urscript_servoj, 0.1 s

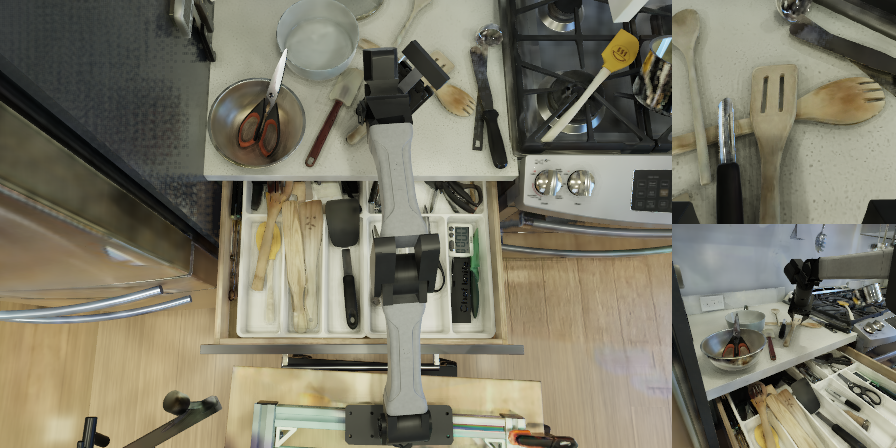R joints 4 151 143 -46 27 46, 619 0 76, 56 -41 -72, -72 -68 -17, 33. Camera 149 123 1022, 23 0 -97, 0 -100 1
servoj([0.0778, 2.6296, 2.4978, -0.8089, 0.4674, 0.8050])
rq_move(142)

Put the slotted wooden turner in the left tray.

servoj([0.0788, 2.6329, 2.4839, -0.8202, 0.4667, 0.8069])
rq_move(140)
